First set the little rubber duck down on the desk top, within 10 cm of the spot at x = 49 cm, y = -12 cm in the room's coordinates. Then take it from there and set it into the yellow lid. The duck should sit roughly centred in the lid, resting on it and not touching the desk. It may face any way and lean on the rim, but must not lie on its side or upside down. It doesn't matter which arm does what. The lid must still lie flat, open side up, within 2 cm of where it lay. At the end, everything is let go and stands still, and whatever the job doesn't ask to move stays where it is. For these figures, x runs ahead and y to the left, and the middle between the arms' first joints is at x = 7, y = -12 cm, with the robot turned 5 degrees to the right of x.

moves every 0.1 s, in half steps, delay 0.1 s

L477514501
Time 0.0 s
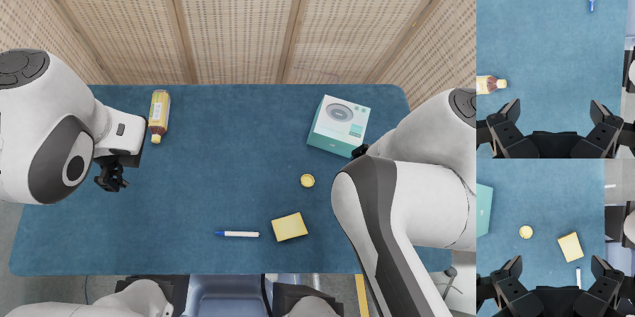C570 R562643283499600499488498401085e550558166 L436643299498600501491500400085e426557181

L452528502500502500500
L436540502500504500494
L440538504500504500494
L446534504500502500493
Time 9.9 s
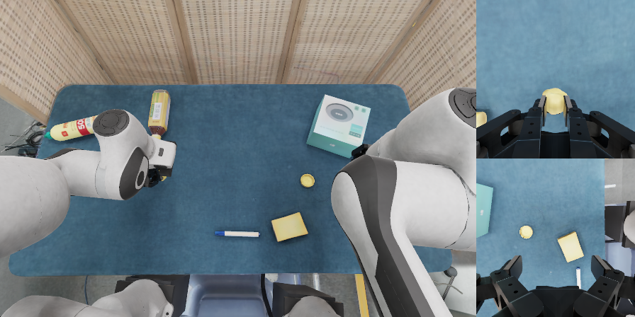C570 R562643283499600499488498401085e550558166 L442696311500600500490500401020e430551231

L569500507
L569500507
L572500507498496501490
L570502508
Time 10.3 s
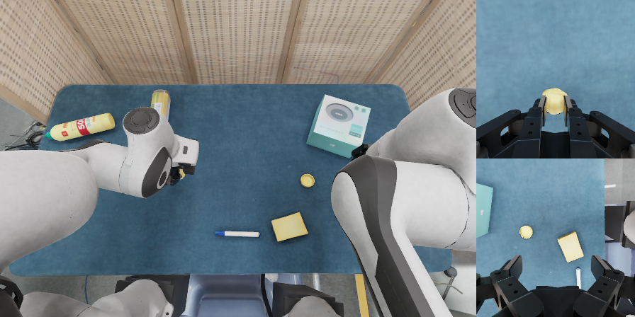C570 R562643283499600499488498401085e550558166 L457696312500600500492500400020e434552234

L570500508
L569500507501496502490
L568500505
L569502507
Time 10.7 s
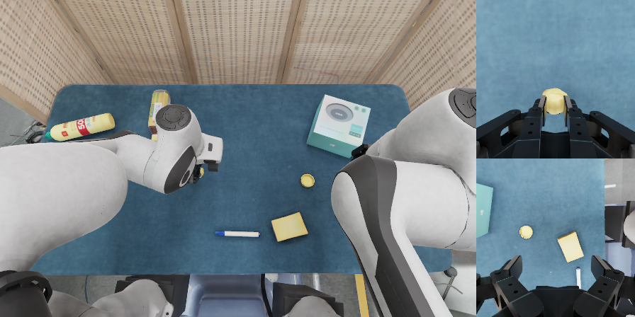C570 R562643283499600499488498401085e550558166 L471696313500600500494500400020e438553237

L567502508500496500490
L567512508
L563524507
L559530508
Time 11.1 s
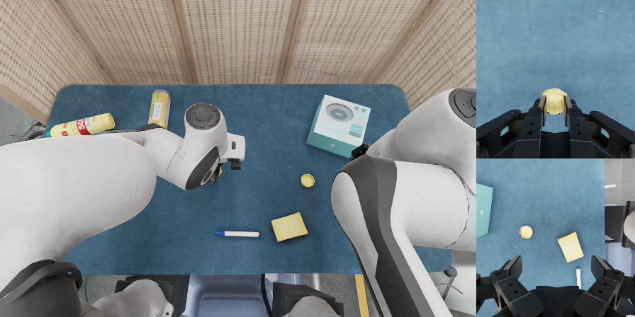C570 R562643283499600499488498401085e550558167 L487699314500600499496499400020e444556244

R478516511500500500495 L541546508
R456534519500500500495 L521560506
R444544527 L508572504
R470526517 L507542505502498499531
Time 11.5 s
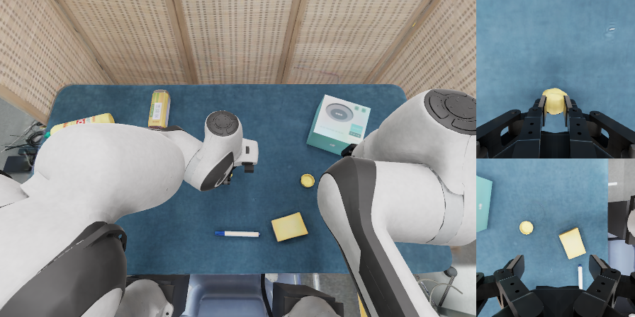C570 R555649286499600498489498401080e550557169 L491711315500600499496499400020e448560250

R495504507 L505506503500498500531
R500500500 L500500500500500500530
R500500500 L500500500500500500521
L500496500500500500512
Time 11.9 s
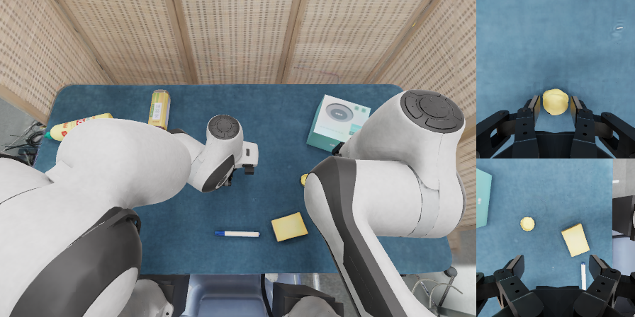C570 R554649287499600499488498401080e550556172 L491711315500600499496499400049e450562253

L501494502
hold
hold
hold
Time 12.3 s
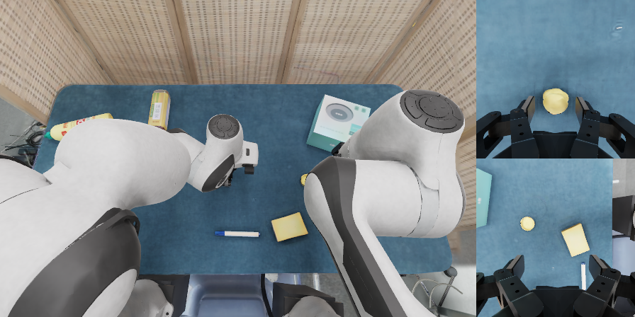C570 R554650287499600499488498401079e550555174 L491710315499600499497499400050e448560250

R479514510500500500495 L500470500
R460530518500500500495 L497440500
R445540525 L496416498
R465528517 L495446497
R468522514 L485460495
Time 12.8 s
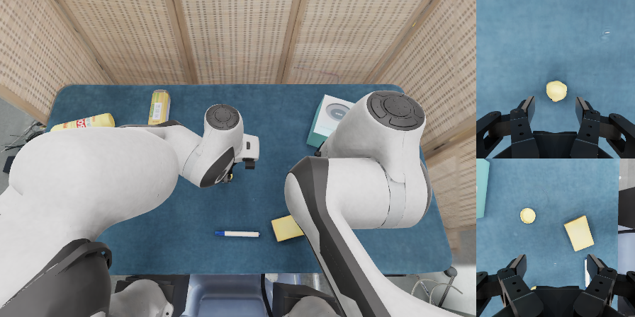C570 R546656291499600498488498401075e550553179 L491697315499600499497499400050e445556243

R460524515 L476456494
R446538523 L468428493
R465528517 L478446493
R469522516502500499492 L471464491
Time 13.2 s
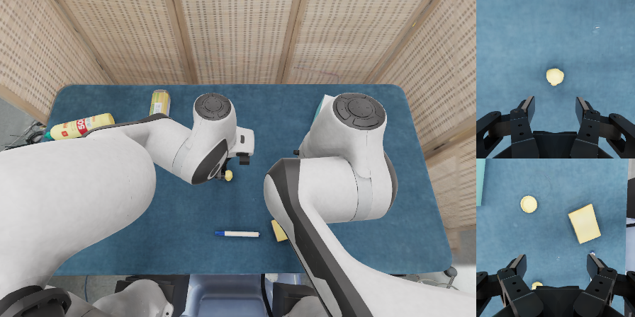C570 R538662295499600498488498401075e550551186 L486686314500600499497499400050e440553235

R462524517502500499492 L459468492
R444536521502500499494 L445446491
R465528517 L462454493
R470522517 L468464490
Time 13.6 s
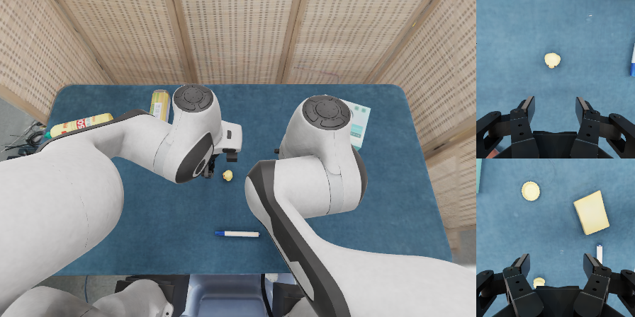C570 R529668298500600499489499401066e549550195 L478678313500600499497499400050e434550225

R462524517 L462464493
R446538523 L445446491
R463528515 L461458491
R472522516500502500491 L467466492
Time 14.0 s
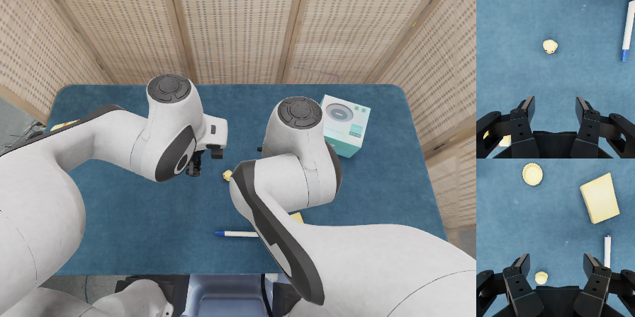C570 R521674302499600499488499401065e547550205 L469669311500600499497499400050e429550215

R465524517502502499491 L462464493
R446538523502500499494 L445446491
R463528515 L461458491
R469522516500500500495 L467468492
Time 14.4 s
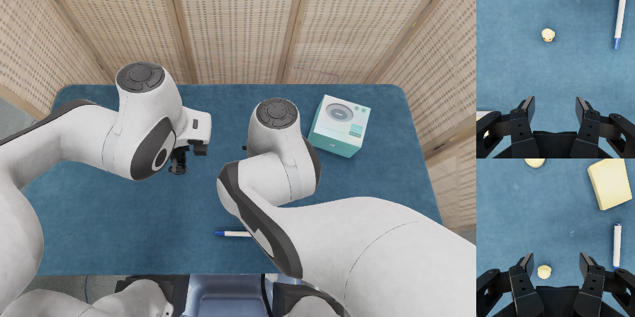C570 R513680305499600499488499401057e546550213 L462661310500600499497499400050e425550208

R465524517502500499495 L461464494
R449538523502500499495 L444444493
R465530517 L459456492
R472522516 L467466492501502502500
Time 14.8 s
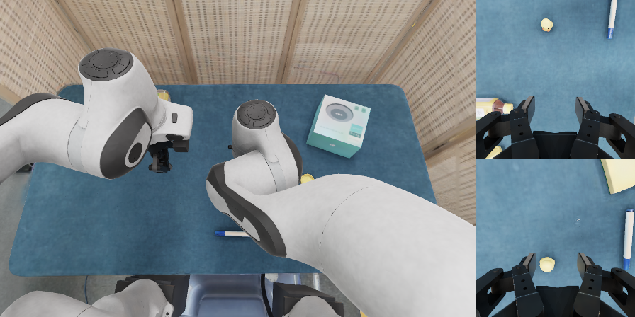C570 R505686308499600499488499401052e544552223 L453652308500600499497499400050e422551200

R465526517 L461464494
R450540519 L448448492
R466532516 L459458492
R480520514 L474474494
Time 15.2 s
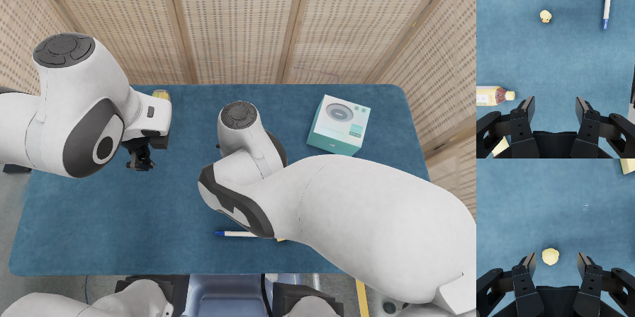C570 R498692312499600499488499401053e543555232 L446644307500600500496500400050e420553194

R482514510 L476478497
R478522508 L471472496
R481522508 L475474495
R489514509 L482486494
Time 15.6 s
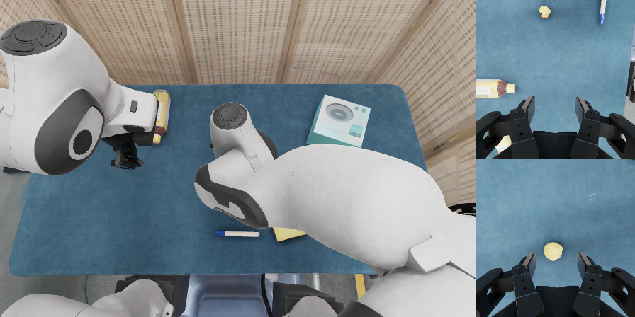C570 R494696313499600499488499401053e542558237 L441639306500600500496500400050e419554191

R490508506 L486488496
R490508503 L485488497
R491510505 L486486499
R491510505 L486488499
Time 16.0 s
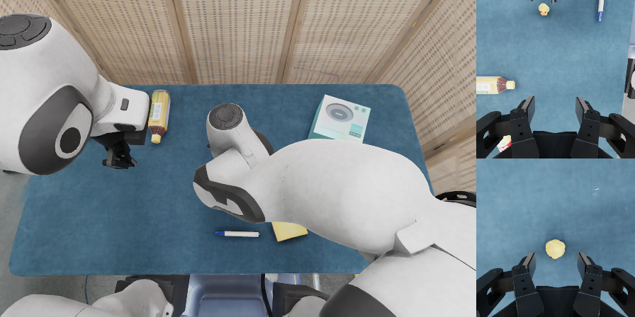C570 R493698314500600500488500401053e541559240 L439637306500600500496500400050e419554189

R491510505 L487488498
R494504502 L489492496
R497502503 L493496498
L496500498
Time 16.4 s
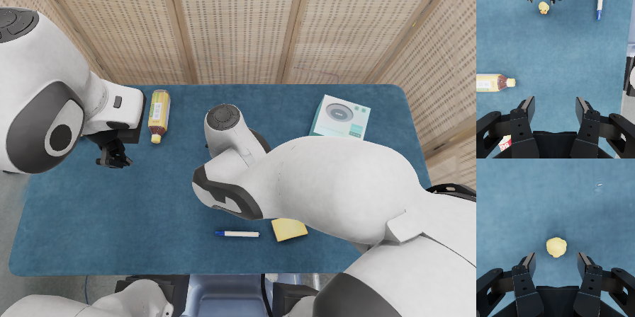C570 R491699315500600500488500401053e540560242 L438636306500600500496500400050e419555188

hold
hold
hold
hold
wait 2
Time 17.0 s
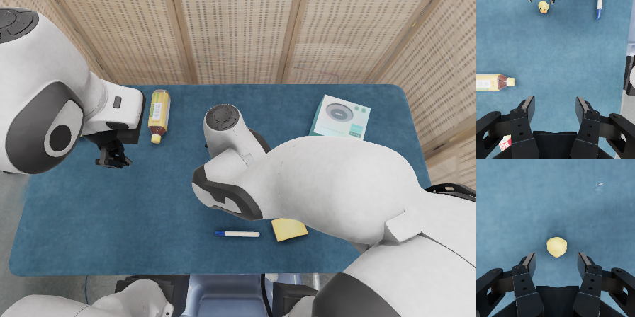C570 R491699315500600500488500401053e540561243 L437636306500600500496500400050e419555188

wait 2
R499524498
R499548498
R499564498
R501560502
R500528503502500499460
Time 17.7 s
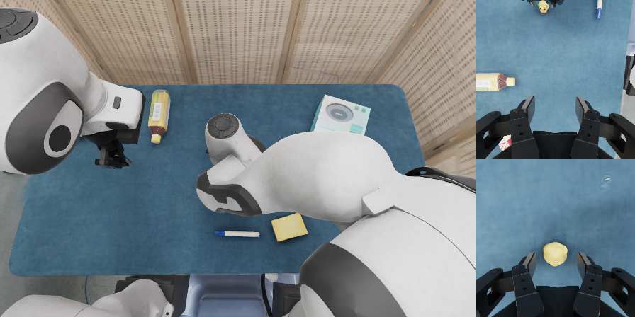C570 R491710314500600500488500401053e539564248 L437636306500600500496500400050e419555188

R498506501500500500460
R498492501500500500460
R502496499500500500461
R500498497500500500470
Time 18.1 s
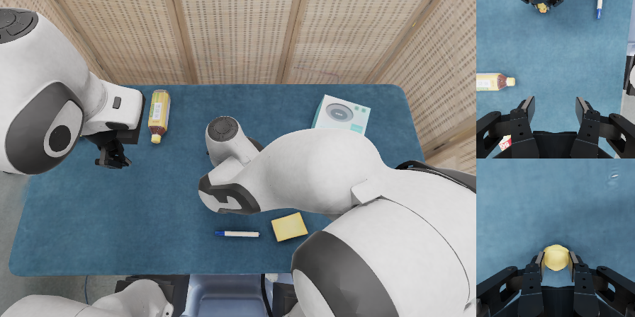C570 R491711315500600500488500401020e538566250 L437636306500600500496500400050e419555188

R500498497500500500480
R500498497500500500480
R500498497500500500480
hold
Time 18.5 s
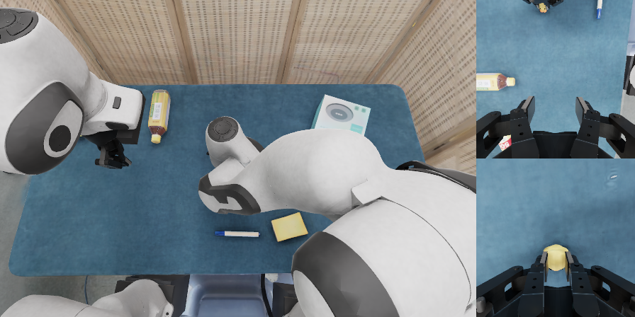C570 R491711315500600500488500401020e538565249 L437636306499600500496500400050e419555188

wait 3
R500470500
R500440500
R503418500
R503424497
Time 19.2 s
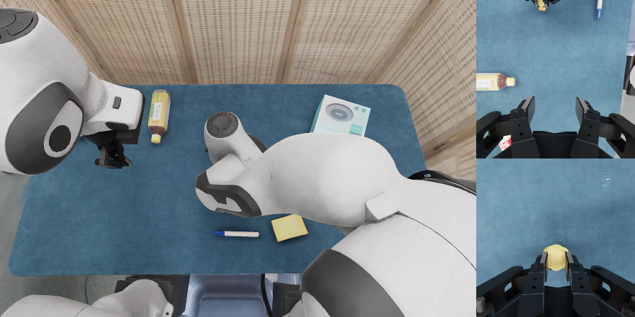C570 R491701315500600501488501401020e539562244 L437636306499600500496500400050e419555188

R500464497
R502494499
R502510499
R500506503
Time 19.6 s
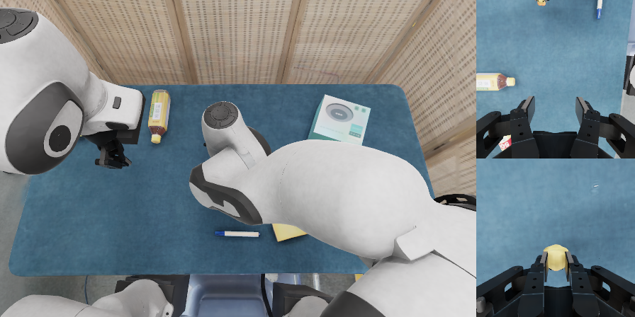C570 R491696314500600500488500401020e541559239 L437636306499600500496500400050e419555188

hold
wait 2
R528502499
R556502497
R574502495
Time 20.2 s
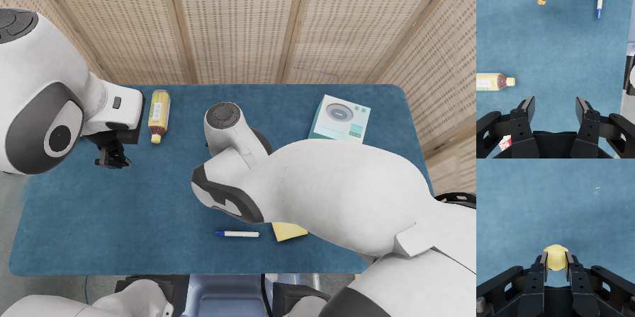C570 R496697315500600500488500401020e542558238 L437636306499600500496500400050e419555188

R567500493
R560500491
R563500494
R567502493
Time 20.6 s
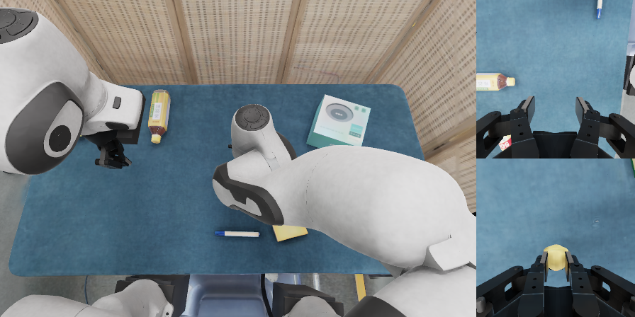C570 R512697313500600500488500401020e546556235 L437636306499600500496500400050e419555188

R564502492
R564502492
R566500494
R566500494
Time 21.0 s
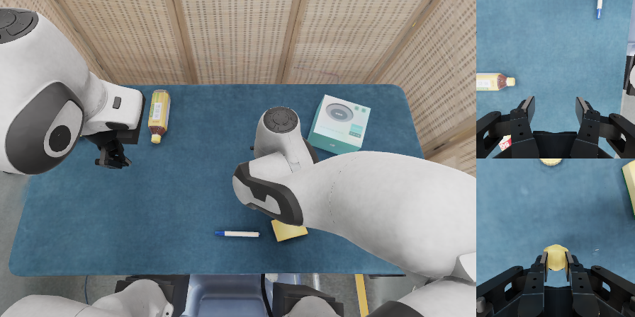C570 R526698312500600500488500401020e549555232 L437636306499600500496500400050e419555188

R563500494
R563500494
R564500492
R564502492
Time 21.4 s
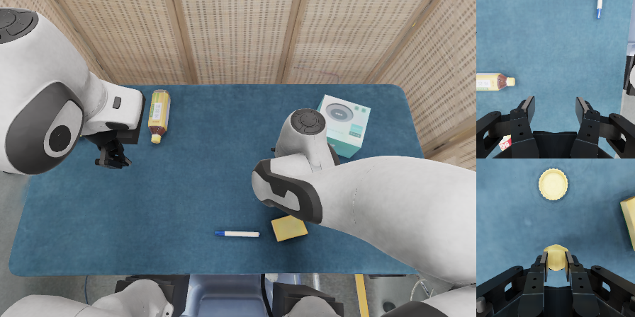C570 R538698311500600500488500401020e551554231 L437636306499600500496500400050e419555188

R564502492
R559500495
R549498495
R537498494
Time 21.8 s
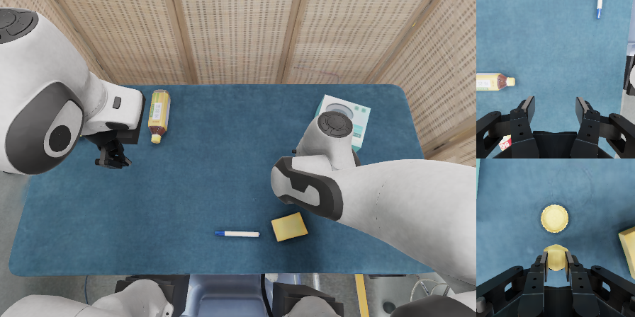C570 R551699310500600500488500401020e553554230 L437636306499600500496500400050e419555188

R519500494
R517500496
R517500499
R521500497
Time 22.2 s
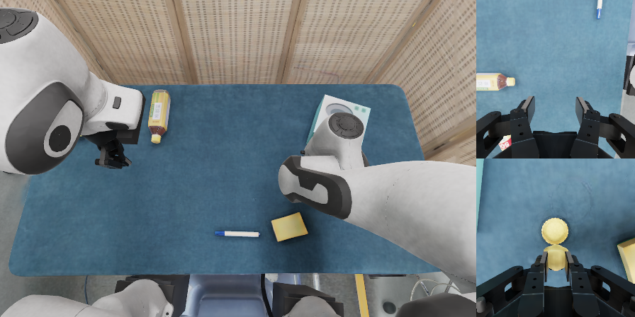C570 R555699310500600500488500401020e554554229 L437636306499600500496500400050e419555188

R519500497
R514500498
R514498498
R514500498
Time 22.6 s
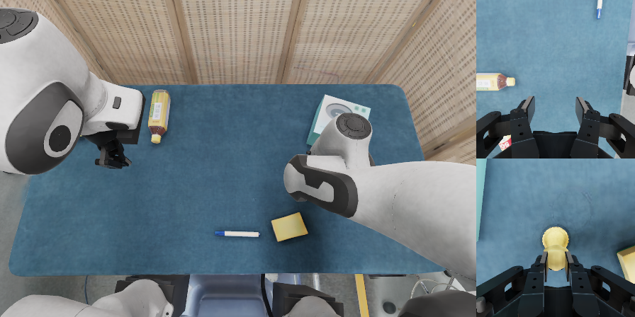C570 R558699310500600500488500401020e555554229 L437636306499600500496500400050e419555188

R512500498
R506500498
hold
hold
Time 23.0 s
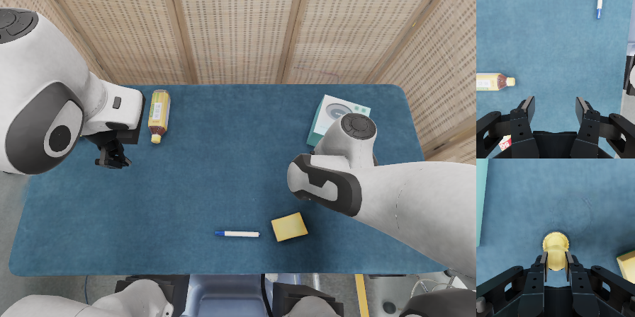C570 R560699310500600500488500401020e556554230 L437636306499600500496500400050e419555188

hold
R503514500
R503528500
R503540500
R503540503
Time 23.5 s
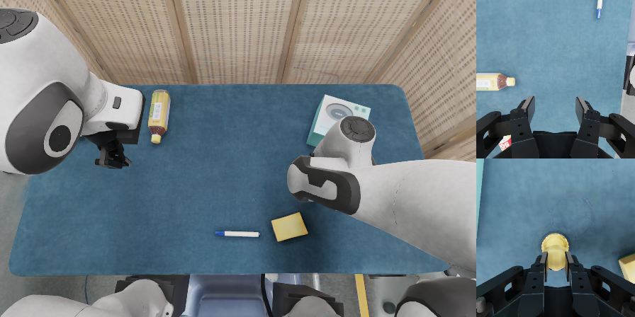C570 R560705309500600500488500401020e557556234 L437636306499600500496500400050e419555188

R501536504
R501536504
R500522503500500500527
R501508502500500500527
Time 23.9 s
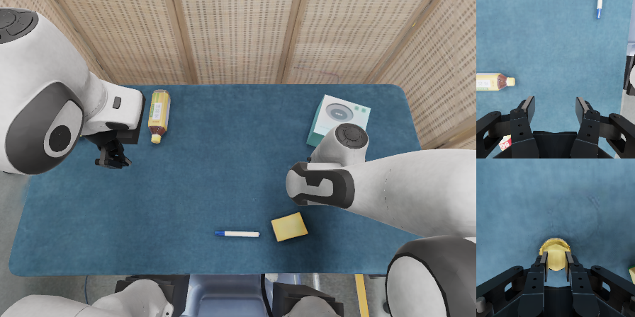C570 R560711309500600500488500401025e558558239 L437636306499600500496500400050e419555188

R501496502500500500527
R500498500499500498519
R500498500499500498509
hold
